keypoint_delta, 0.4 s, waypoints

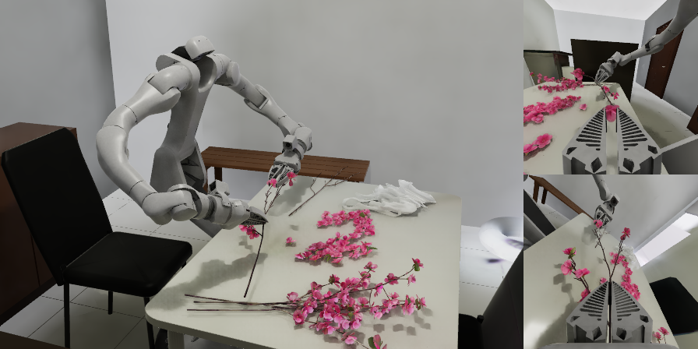R 5 700 1503, 66 44 61, 71 -64 -30, 4. L 45 691 1802, -38 25 -89, -92 -5 38, 22. Camera 823, 0 34 94, 100 0 0

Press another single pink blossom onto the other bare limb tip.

R500500500504496499498502502 L497500495521500491480498508
